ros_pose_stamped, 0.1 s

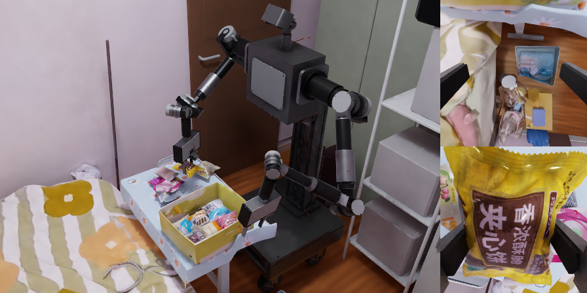R 468 -72 131, 1 0 -100, 89 46 1, 51. L 494 441 188, 9 -19 -98, -99 -9 -7, 76. Camera 1212 1303 1316, -46 -69 -56, -83 56 0
right_pose: {position: {x: 0.4684, y: -0.0722, z: 0.1313}, orientation: {x: 0.522, y: 0.853, z: 0.003, w: 0.003}}
right_gripper: {position: 0.0511}
left_pose: {position: {x: 0.4944, y: 0.4414, z: 0.1884}, orientation: {x: 0.733, y: -0.672, z: 0.097, w: 0.040}}
left_gripper: {position: 0.0760}

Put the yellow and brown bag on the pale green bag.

right_pose: {position: {x: 0.4235, y: -0.0905, z: 0.1282}, orientation: {x: 0.522, y: 0.853, z: 0.003, w: 0.002}}
right_gripper: {position: 0.0493}
left_pose: {position: {x: 0.4947, y: 0.4371, z: 0.1877}, orientation: {x: 0.733, y: -0.672, z: 0.099, w: 0.042}}
left_gripper: {position: 0.0756}
